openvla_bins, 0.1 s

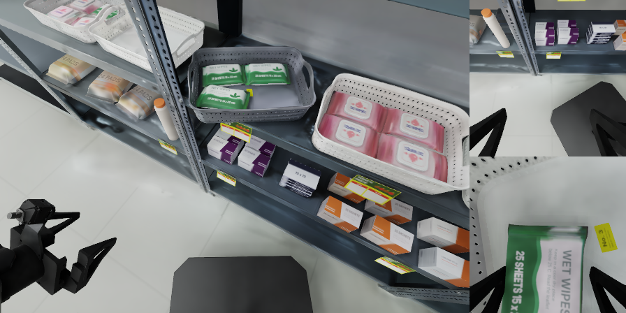R 621 71 467, 29 4 96, 71 66 -24, 91. L -267 137 388, 34 -18 92, 88 42 -23, 93. Base. Camera 466, 0 -50 -87

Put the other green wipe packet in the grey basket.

128 129 129 122 132 126 230 128 128 128 128 128 128 241 128 128 128
